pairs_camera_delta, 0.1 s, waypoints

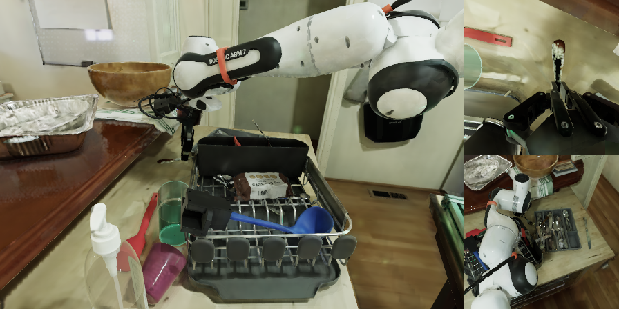R -149 3 835, -19 88 43, -21 -46 86, 10. Camera 454, 4 -89 -45

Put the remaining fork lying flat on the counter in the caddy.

position x=+39 y=-57 z=-7 rotation rx=-0.8 ry=-0.3 rz=-1.2 grip=-10
